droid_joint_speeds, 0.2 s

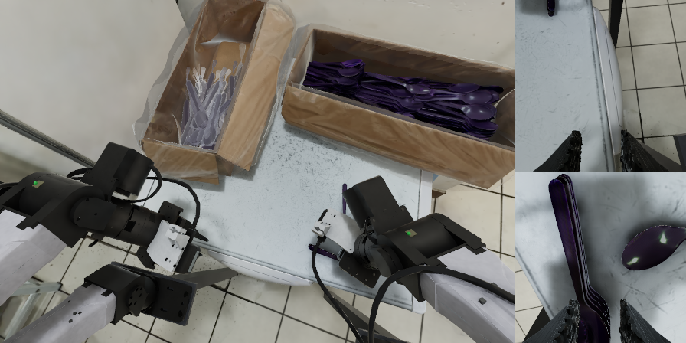R joints 34 84 40 -44 -5 -35, 175 -140 68, -2 8 -100, 92 -38 -5, 27. L joints -5 60 36 -68 39 96, 120 154 153, -8 -62 -78, -98 18 -4, 27. Camera 131 -10 613, 31 18 -93, 22 -97 -11

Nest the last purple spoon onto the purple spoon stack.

[-0.07, 0.00, -0.01, 0.42, 0.17, 1.27, 0.72, 0.00, 0.00, 0.00, 0.00, 0.00, 0.00, 0.72]
